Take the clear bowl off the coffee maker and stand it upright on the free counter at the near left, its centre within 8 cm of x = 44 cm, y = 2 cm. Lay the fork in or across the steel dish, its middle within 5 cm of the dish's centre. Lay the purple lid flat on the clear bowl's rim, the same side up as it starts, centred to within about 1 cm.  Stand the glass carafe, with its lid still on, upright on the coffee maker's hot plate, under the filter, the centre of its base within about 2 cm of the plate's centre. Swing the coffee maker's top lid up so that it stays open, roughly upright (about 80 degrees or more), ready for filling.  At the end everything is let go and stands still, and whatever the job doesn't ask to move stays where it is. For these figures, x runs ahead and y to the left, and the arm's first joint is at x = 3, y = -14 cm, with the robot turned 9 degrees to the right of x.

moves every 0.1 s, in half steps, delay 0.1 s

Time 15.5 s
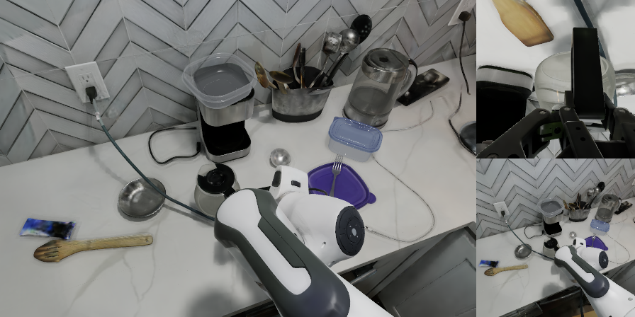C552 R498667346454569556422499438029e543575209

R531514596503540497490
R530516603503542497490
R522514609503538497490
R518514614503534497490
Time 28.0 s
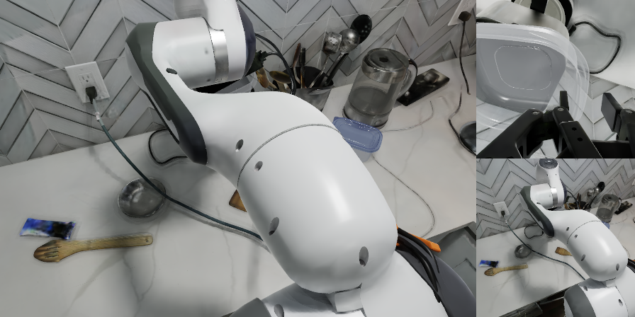C552 R473625398484591539419510443039e522580259

R491520524
R491518524
R490520523
R490522523
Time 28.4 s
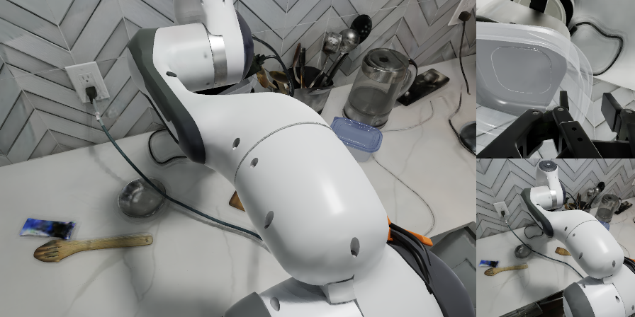C552 R473628399484591539419511442039e522581260

R490522523
R490518523
R490512520
R491508519
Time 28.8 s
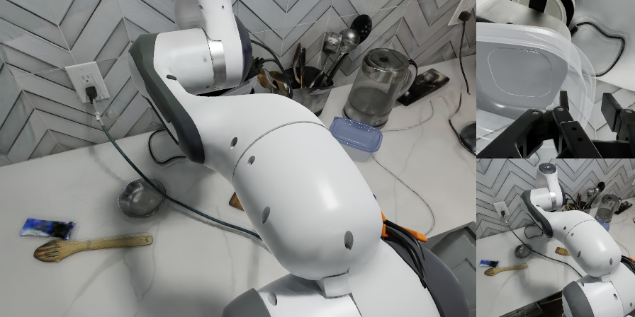C552 R473630401484591539419511442039e521581261

R492504517
R491504516
R492502515501496501460
R495502512500498503460
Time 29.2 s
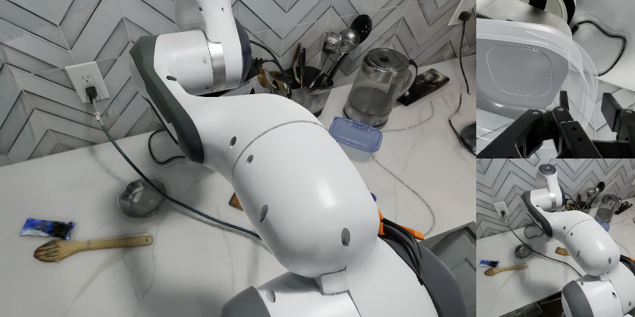C552 R472631401484590539420511442037e521581262

R496498510500500503464
R499496507501500501475
R499496504500500500485
R500496503500500500489
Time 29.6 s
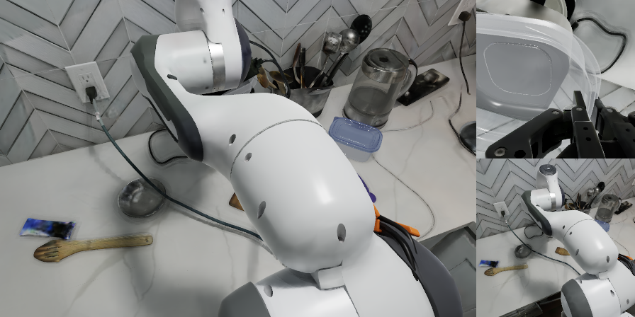C552 R472631403483590540420511441010e521582263

R500498500500500500489
R501500499500500500489
hold
hold
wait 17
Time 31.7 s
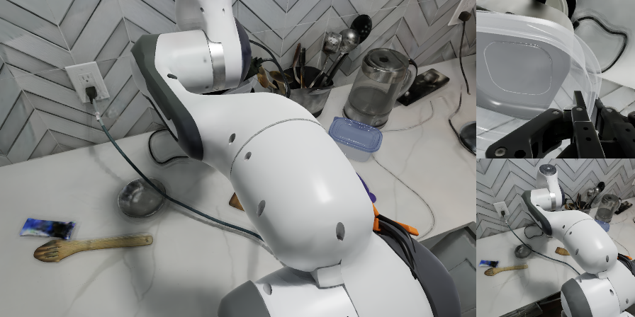C552 R472631403483590540420511441010e521582263

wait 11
R499478499
R498458496
R491450468
R486450441
R484458426
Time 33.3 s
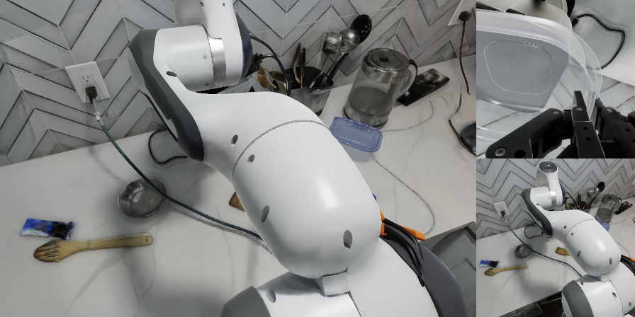C552 R471627401482589541420511441010e521581261

R482478410
R484494399496504496490
R487506396496506496490
R488512394498506496490
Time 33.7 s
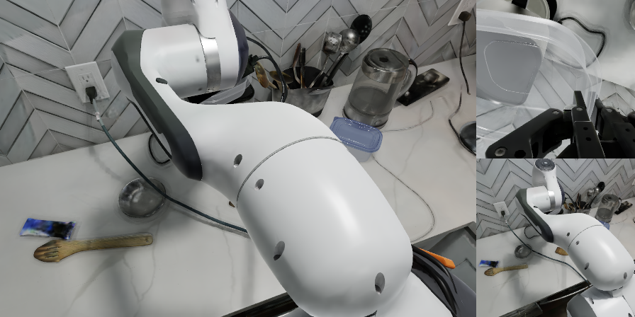C552 R467622390480590540421510439010e524577252

R490514396498506496490
R490514399500506497490
R488520403503506497490
R489526406504506498490
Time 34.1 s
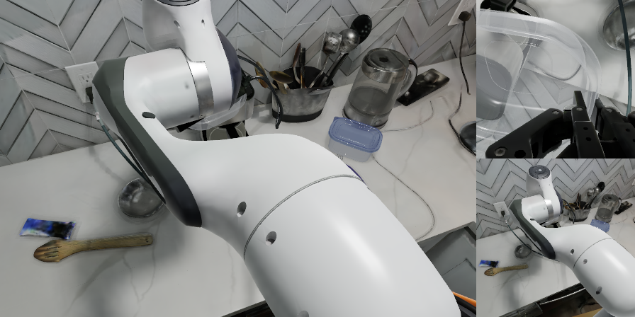C552 R464624375481591538421509439010e527574241

R490530410504506498490
R490538413504506498490
R490542415504506498490
R491546418503506500490
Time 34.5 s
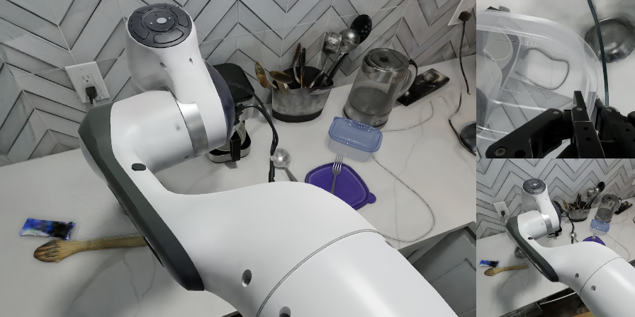C552 R461629361482591538421509439010e530573231

R491552424
R491554427
R491556432504504498490
R490558434504504498490
